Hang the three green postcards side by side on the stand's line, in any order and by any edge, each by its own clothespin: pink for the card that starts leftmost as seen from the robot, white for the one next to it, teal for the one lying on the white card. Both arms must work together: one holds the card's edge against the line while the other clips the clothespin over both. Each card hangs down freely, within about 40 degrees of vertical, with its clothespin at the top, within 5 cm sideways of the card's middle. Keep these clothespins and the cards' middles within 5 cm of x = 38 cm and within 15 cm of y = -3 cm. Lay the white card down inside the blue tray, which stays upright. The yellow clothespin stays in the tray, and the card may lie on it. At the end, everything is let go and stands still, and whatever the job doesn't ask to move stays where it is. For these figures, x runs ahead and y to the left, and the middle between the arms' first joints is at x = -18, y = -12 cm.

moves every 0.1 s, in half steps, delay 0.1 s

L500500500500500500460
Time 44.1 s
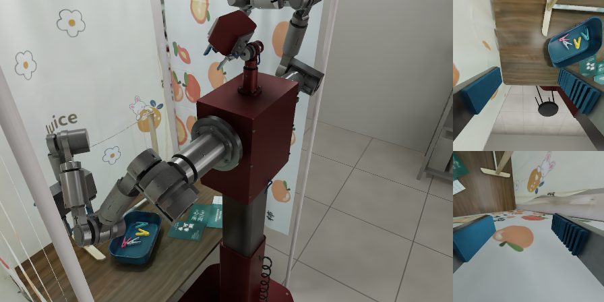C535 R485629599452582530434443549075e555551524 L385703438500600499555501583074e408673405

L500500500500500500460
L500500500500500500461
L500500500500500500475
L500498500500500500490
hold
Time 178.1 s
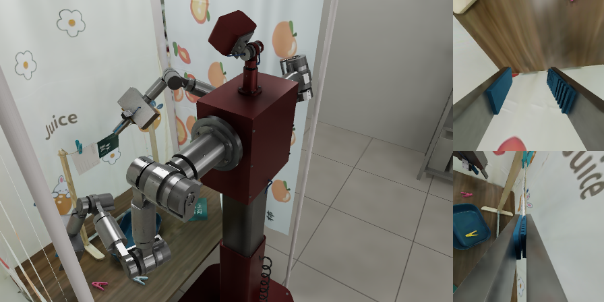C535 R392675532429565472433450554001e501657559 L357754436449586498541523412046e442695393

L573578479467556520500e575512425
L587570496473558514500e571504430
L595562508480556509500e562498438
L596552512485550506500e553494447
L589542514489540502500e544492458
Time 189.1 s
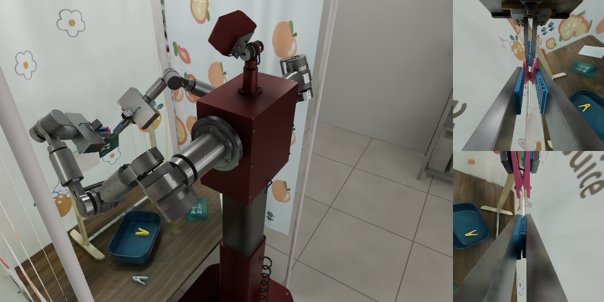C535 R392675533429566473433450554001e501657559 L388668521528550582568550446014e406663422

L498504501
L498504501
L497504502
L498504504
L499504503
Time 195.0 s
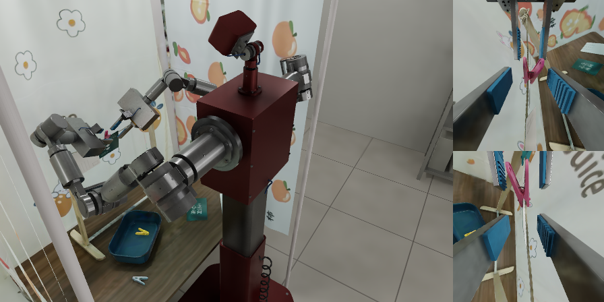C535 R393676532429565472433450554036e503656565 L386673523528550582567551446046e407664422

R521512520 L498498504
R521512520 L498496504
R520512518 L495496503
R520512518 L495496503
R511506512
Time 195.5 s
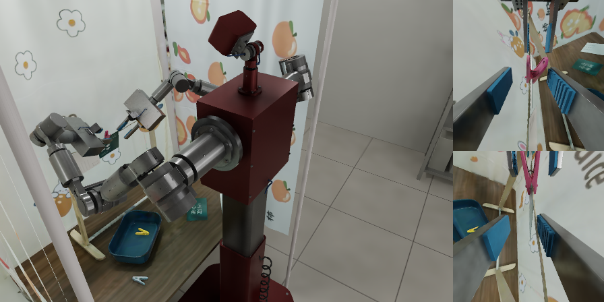C535 R398679536429565472432449554036e506660568 L385673524528550582568550446046e406662423

R503504505e505498514 L492492506
Re502494511 L485484510
L490484510
L493492507497500495500
L491498508489502488500
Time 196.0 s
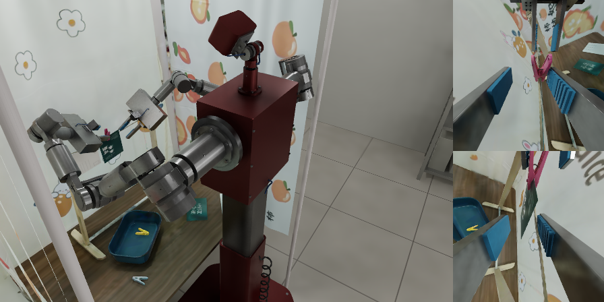C535 R398679537429565472433449554036e507660570 L383671525529550581569548446046e404657425

L490498510488502486500
L491496508488502486500
R502482496 L503486498492500491500
R504466492 L514474488497500495500
R511456485 L531464471
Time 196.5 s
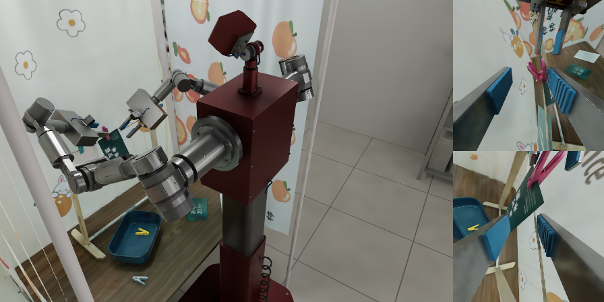C535 R399677537430566473433450554036e507659570 L383668527535553577572537442046e402649429

R520450479 L544450458
R513468487 L527470472
R503492498 L507494493
hold
hold
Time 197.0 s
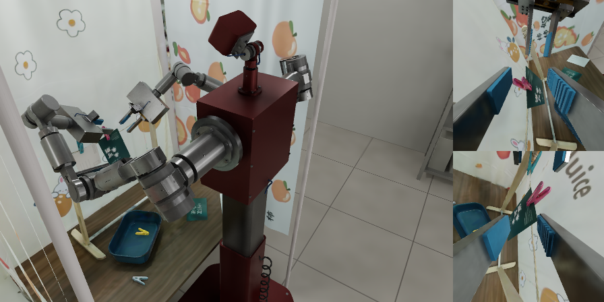C535 R402670534429565472432450554036e506659569 L389662521536554576572536441046e402653426

hold
R506508498e504510495
R527532494501496494500e512534482
R555560492500494490500e525560466
R576582494498496487500e541582453
R590596504498498482500e552588441
R601600513496502481500e559582433
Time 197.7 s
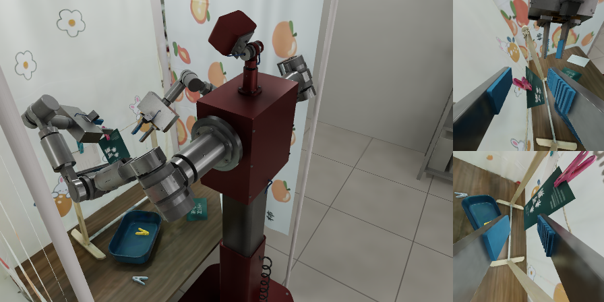C535 R417686534437572470426457551036e513672561 L389662521536554576572536441046e402653426

R600594519495504482500e560572435
R586580516495506482500e550552446
R557550509495504486500e532530466
R524520503e514512485
R506504501
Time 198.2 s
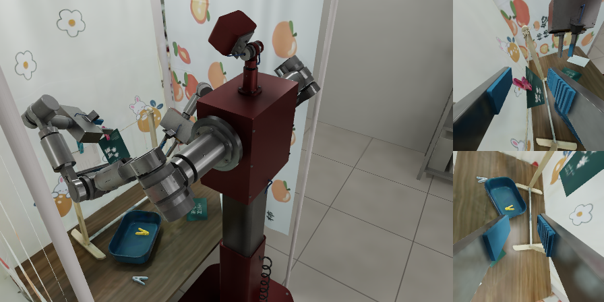C535 R435703537446578469423468555036e524684550 L389662521536554576572536441046e402653426

hold
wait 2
R504510502498502501500e508506494
R512536507493506500500e526520482
R529574514485512496500e550532466
R552612523480518492500e572542449
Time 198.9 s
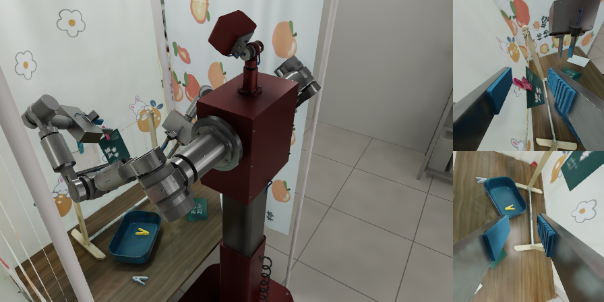C535 R437710539444576468425471560036e531688545 L389662521536554576572536441046e402653426

R582646529480522489500e593542434
R614670529484526484500e606536425
R649682527489528476500e613524421
R678680519492528471500e610508420
R694666508497524471500e603496425
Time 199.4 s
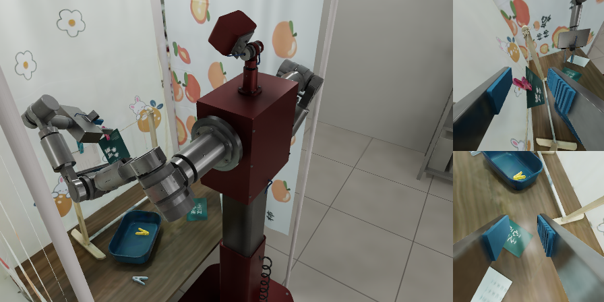C535 R470753547450581471439490579036e554695528 L389662521536554576572536441046e402653426

R687636498498518472500e589488435
R658598494500512476500e565484450
R599554496501508484500e540488470
R538520496499504496500e517494489
R506504498
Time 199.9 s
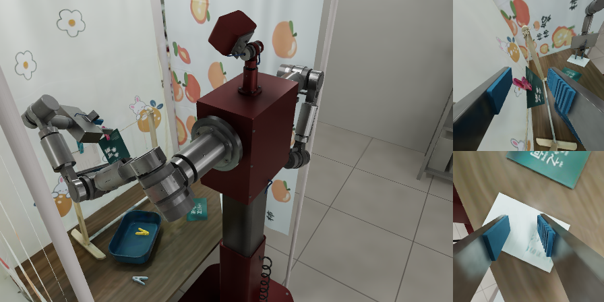C535 R503776546462589475446501584036e571693516 L389662521536554576572536441046e402653426

hold
hold
hold
R501516502e495502503
R499546506e487504509
R499550506e485506510
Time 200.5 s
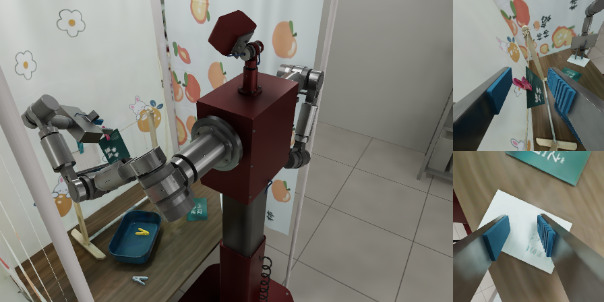C535 R503780546462589475446500584036e570693516 L389662521536554576572536441046e402653426

R499524503e492502506
R500504500
hold
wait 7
R497502488499502503500
R493502476497504507500
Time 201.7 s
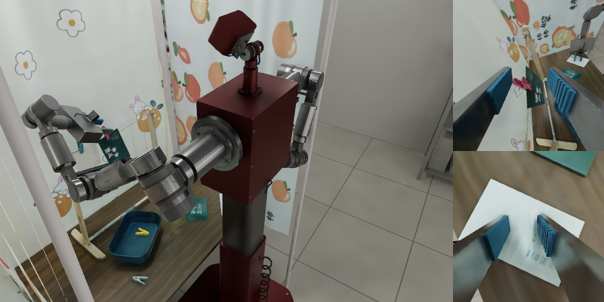C535 R501783546460588476447499585036e570694517 L389662521536554576572536441046e402653426

R492500471496504508500e530498499
R492500471495504506500e538498506
R498502472495504506500
R494500473496506508500
R496500476496504508500
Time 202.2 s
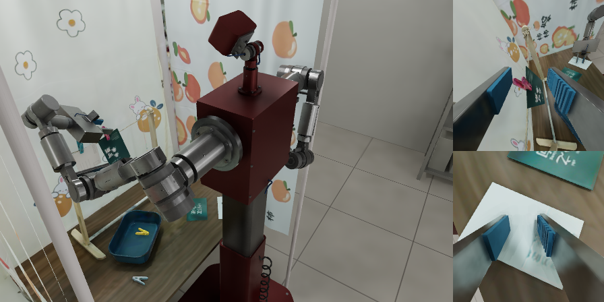C535 R499782539452584474451499587036e575692516 L389662521536554576572536441046e402653426

R495500475495504506500e536498510
R492500474496506505500e541498513
R495502472497504507500
R492502471496504508500
R492500471496504508500
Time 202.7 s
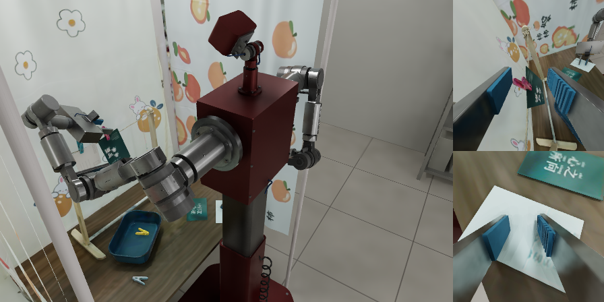C535 R497782533445580474455499589036e581691515 L389662521536554576572536441046e402653426

R492500471495506506500e531496510
R496500476496504505500e535498520
R497502478499504503500
R490502475498506501500
R488500472498506501500e509496499
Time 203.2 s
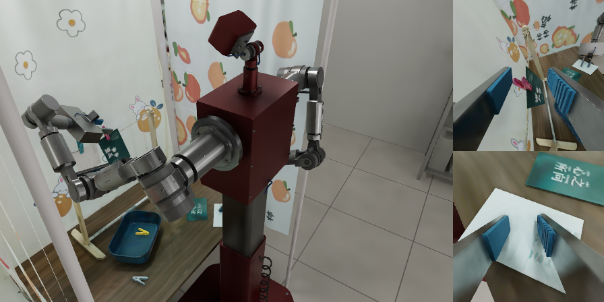C535 R494782526441576474459499591036e585690515 L389662521536554576572536441046e402653426

R488500472498506501500e515496504
R491502472501504502500
R488502475501506502500
R493500478e507498503
R494500480498504501500e512500511
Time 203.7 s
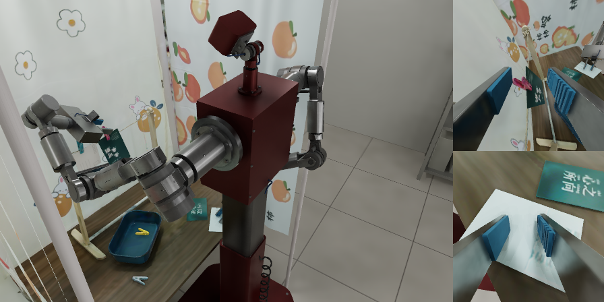C535 R491782519439576477465500594036e585688512 L389662521536554576572536441046e402653426

R491502480498504501500
R486500476498506501500
R486500473498506501500
R489500473498506501500e502498496
R486500473498506501500e504498502
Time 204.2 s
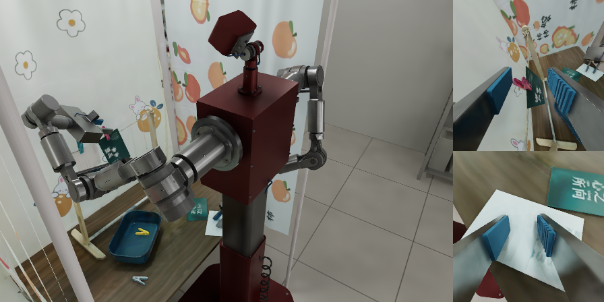C535 R488782513436574480470501595036e585687510 L389662521536554576572536441046e402653426

R491502480
R488502479501498502500
R486502476500494500500
R488500475498490501500e497512524
R488500475498490501500e500514532
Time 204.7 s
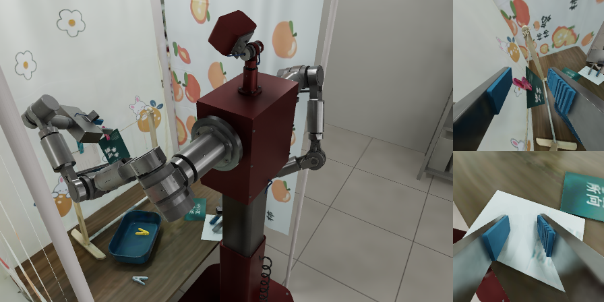C535 R484782507436574478467500594036e583688510 L389662521536554576572536441046e402653426

R487502477500490500500
R488502482500492500500
R488502482500490500500
R487502477500488500500
R486502476498488501500e490516536
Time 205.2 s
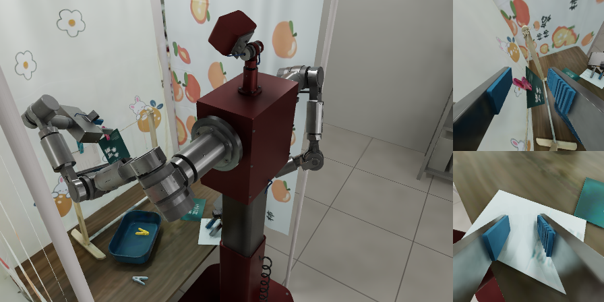C535 R480782502438573472458500591036e581690516 L389662521536554576572536441046e402653426

R484500477498488501500e489516541
R487502477501486502500
R489502483500490500500
R489502483500490500500
R485500479500488500500
